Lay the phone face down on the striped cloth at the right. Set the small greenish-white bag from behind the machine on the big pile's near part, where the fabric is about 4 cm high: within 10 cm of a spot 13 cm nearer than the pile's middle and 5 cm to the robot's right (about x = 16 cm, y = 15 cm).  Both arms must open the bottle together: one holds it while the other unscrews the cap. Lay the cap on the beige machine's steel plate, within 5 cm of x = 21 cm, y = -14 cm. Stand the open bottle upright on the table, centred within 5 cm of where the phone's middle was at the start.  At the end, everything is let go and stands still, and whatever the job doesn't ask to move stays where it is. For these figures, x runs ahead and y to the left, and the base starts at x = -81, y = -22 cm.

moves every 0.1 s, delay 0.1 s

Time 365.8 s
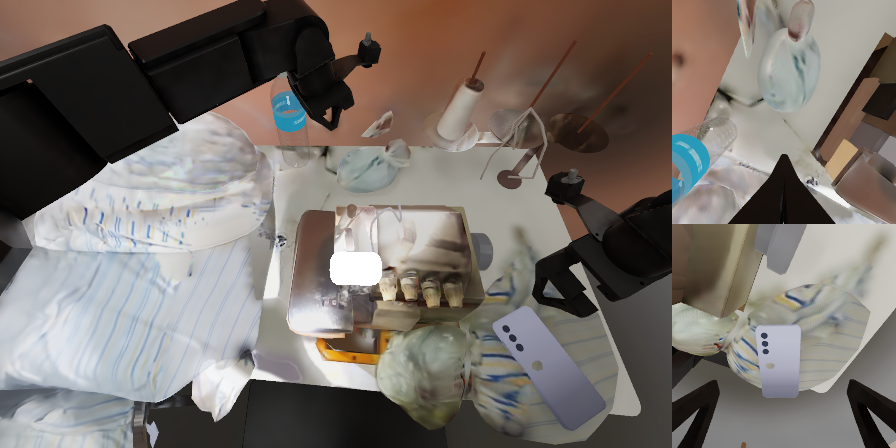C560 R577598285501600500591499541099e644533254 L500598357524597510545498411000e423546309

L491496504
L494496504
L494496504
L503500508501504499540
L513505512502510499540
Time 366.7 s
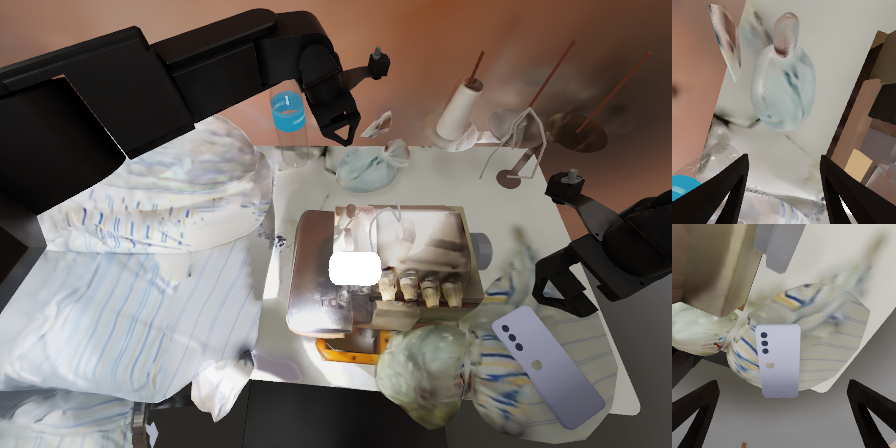C560 R577598286501600500591499541099e644533254 L505605360528596508531499405064e428546311

L501518506500500501527
L501517502500500501513
L501518499
L502517496
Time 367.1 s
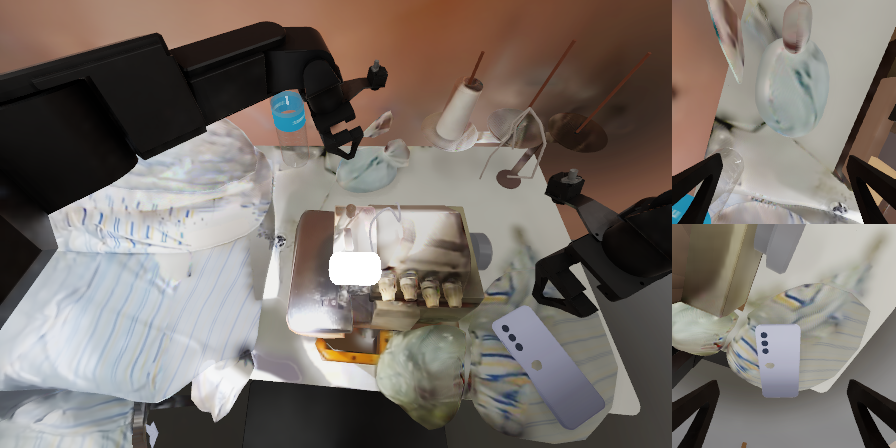C560 R577598286501600500591499541099e644533254 L504611362527596509530501405098e431547312

L502515497
L503512498
L503512498
L503513497
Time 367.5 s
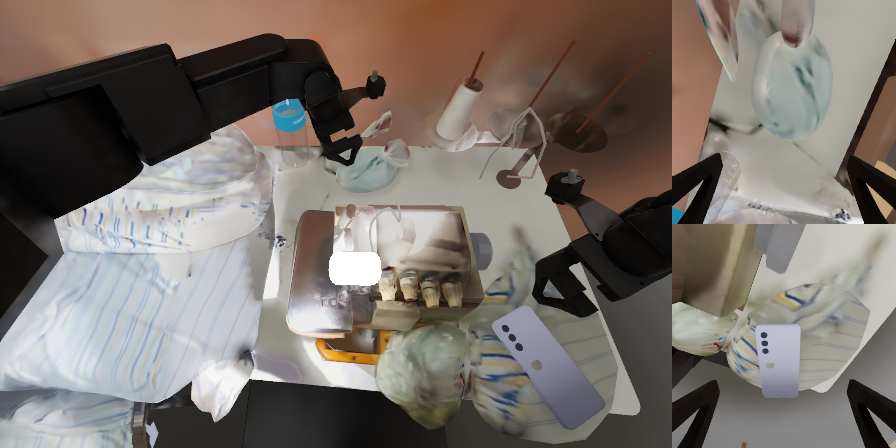C560 R577598286501600500591499541099e644533254 L504614362527596509531501405098e432549311

L502512497
L503509497
L503506498
L503504498
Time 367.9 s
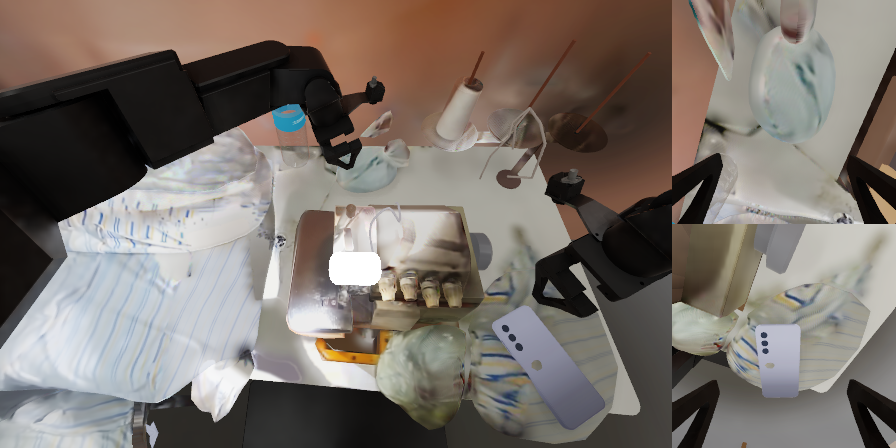C560 R577598286501600500591499541099e644533254 L504617362527596509531500405098e433549311

L503504498
L503504498
L503504498
L502503498
L500503498
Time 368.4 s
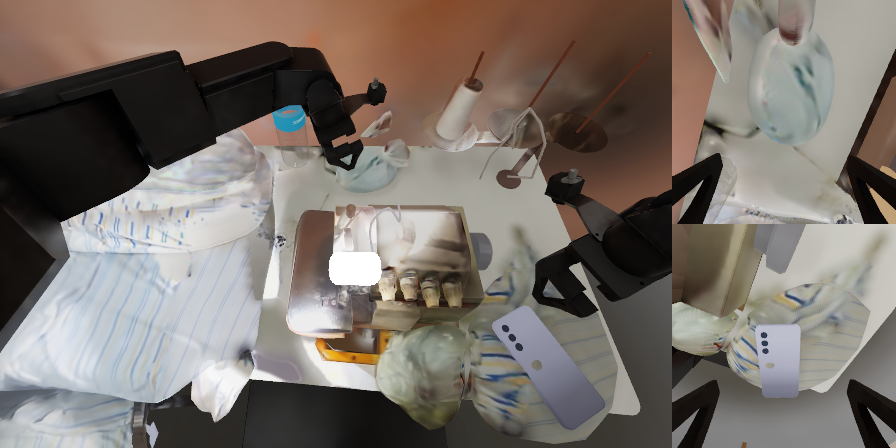C560 R577598286501600500591499541099e644533254 L505617362527596509530500405098e434550311

L500501499
L500500500
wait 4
L507510500500501500500
L514520501500503500500
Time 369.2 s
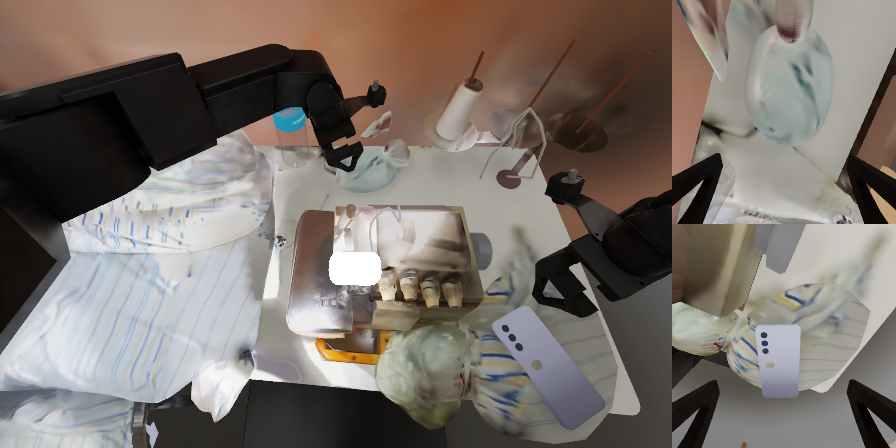C560 R577598286501600500591499541099e644533254 L505618362527596509530500405098e435550312

L515527499
L509527500
L501521501
L499516503
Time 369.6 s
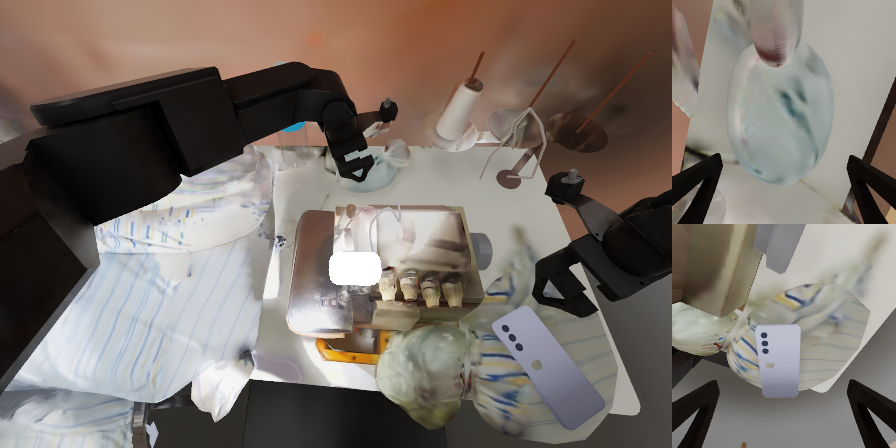C560 R577598286501600500591499541099e644533254 L511627362527596508527500404098e442553312

L501513502
L502512501
L501511499
L499508500
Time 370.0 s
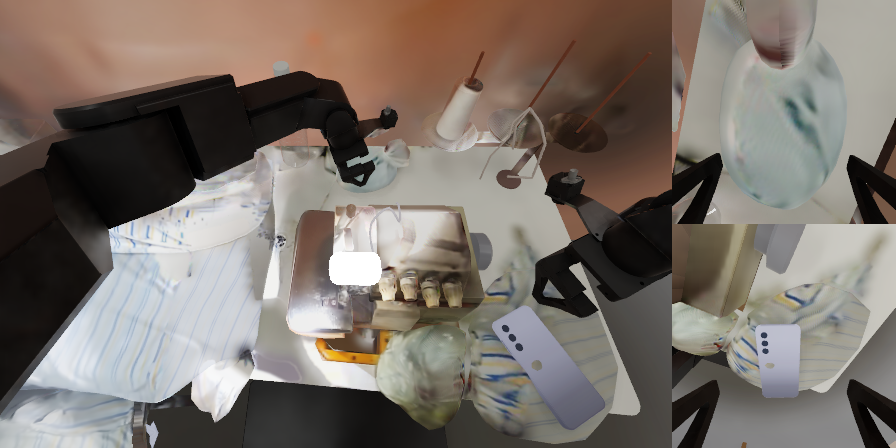C560 R577598286501600500591499541099e644533254 L512632363527596508527500404098e446554312

L499507500
L501507500
L502508499
L501508499
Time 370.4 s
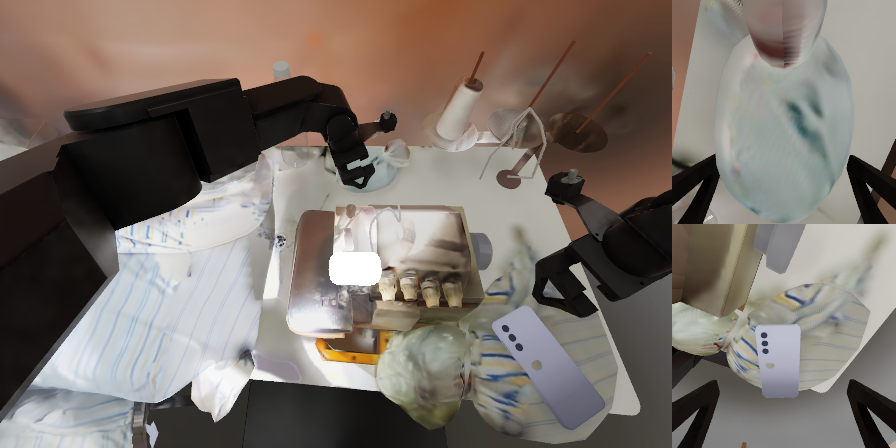C560 R577598286501600500591499541099e644533254 L512634363527596508528500404098e448555312

L500505500
L499503500
L499502499
L499502499
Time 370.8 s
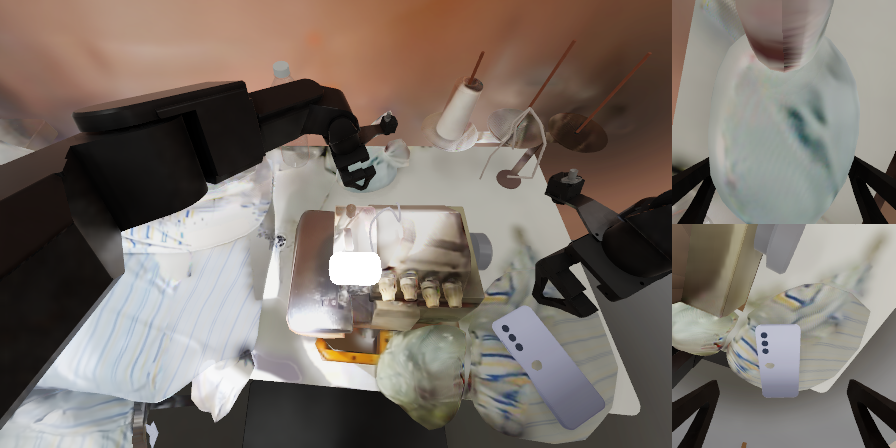C560 R577598286501600500591499541099e644533254 L513635363527596508528500404098e449555312

L499502499
hold
hold
hold
L500500499500501500460
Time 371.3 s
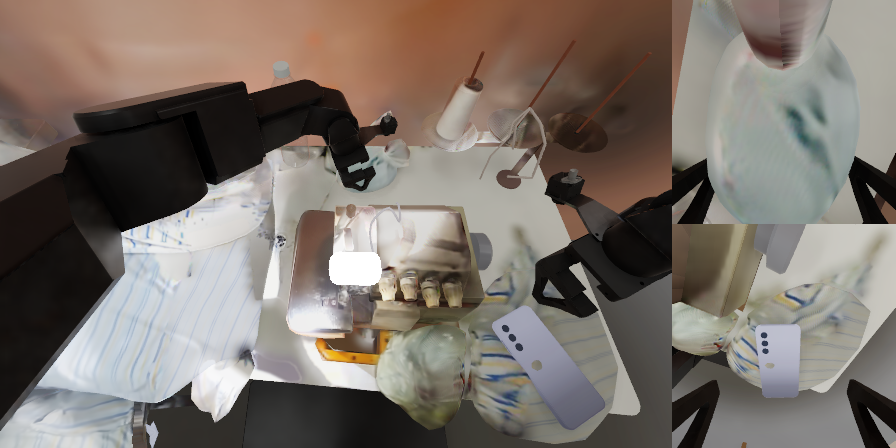C560 R577598286501600500591499541099e644533254 L513636363527596508528500404098e449555312

L500500499500501500460
L500499500500500500460
L500499500500500500460
L500499500500500499460
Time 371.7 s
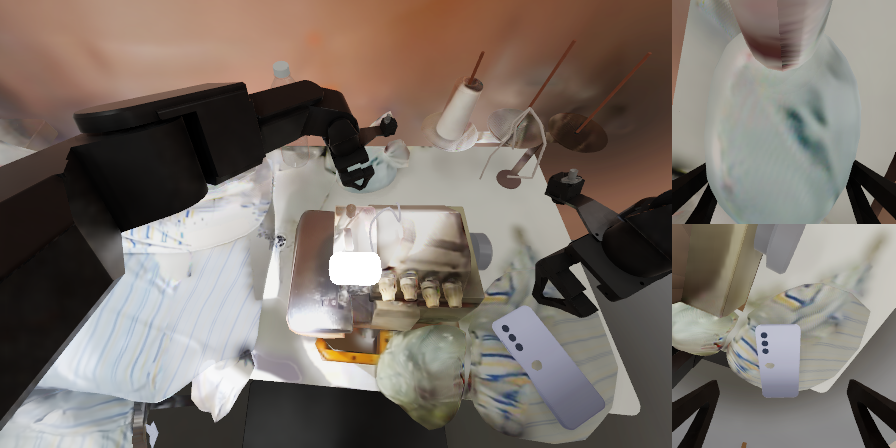C560 R577598286501600500591499541099e644533254 L513636363527596508527500404089e449556312

hold
hold
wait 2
L500490500
L500482500
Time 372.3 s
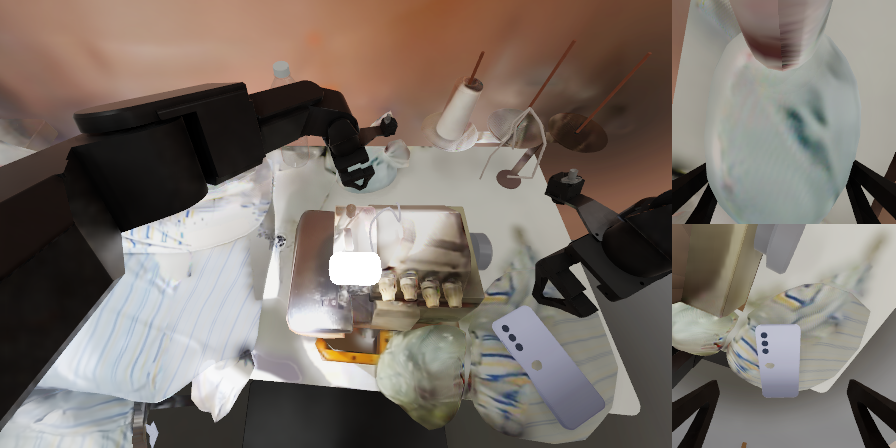C560 R577598286501600500591499541099e644533254 L513636362527596507527500404089e449555312

L502466501
L501452505
L503437510503500498490
L505429512504501497490
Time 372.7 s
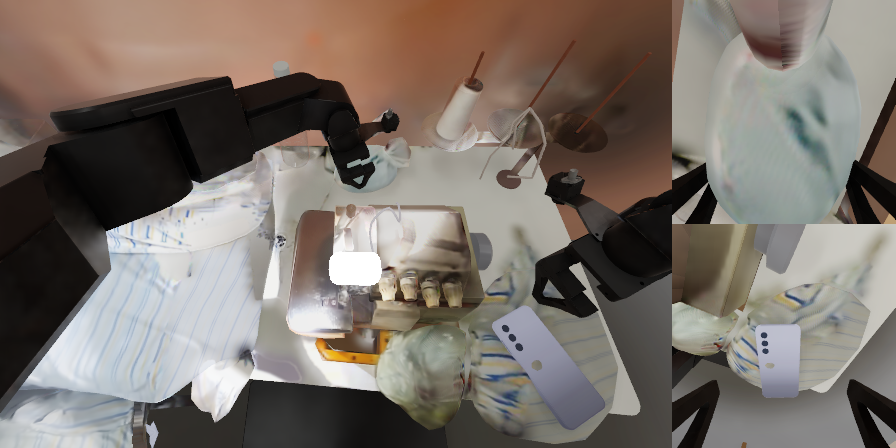C560 R577598286501600500591499541099e644533254 L511628359524597504527497404089e444554312

L503429507504500496490
L496433502503499497490e474482499
L483442494503497498490e463486494
L477446490503495497490
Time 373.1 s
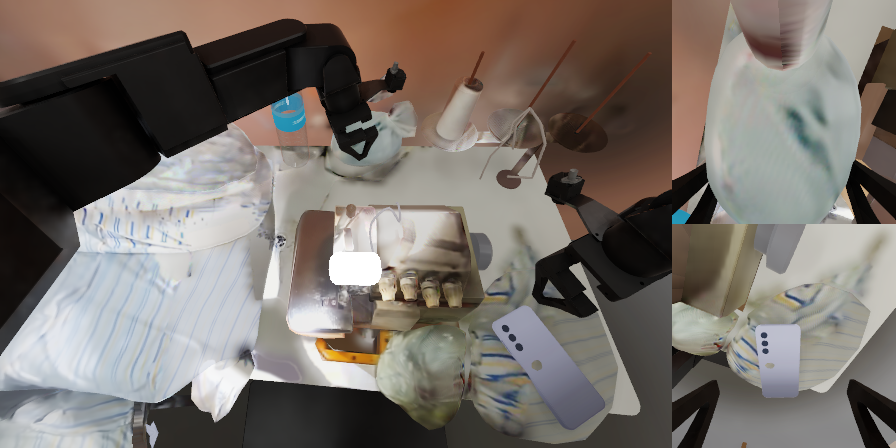C560 R577598286501600500591499541099e644533254 L509607359524597505530498405089e435547312

L472457485504496498490
L474464486504495497490
L478472484503496498490e466481489
L477479483502496498490e467480488
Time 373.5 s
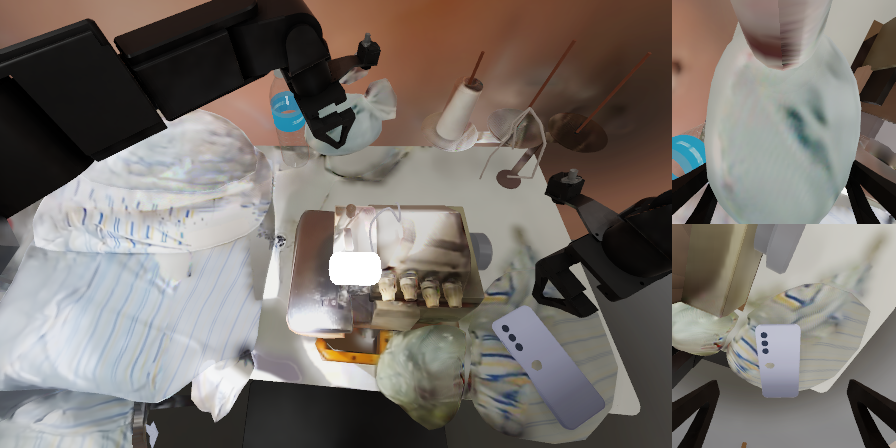C560 R577598286501600500591499541099e644533254 L498596354525596509539498408089e419544308

L471482483503496500490
L472482484502495499490
L473485481501495499490
L474486479501495498490e470484481
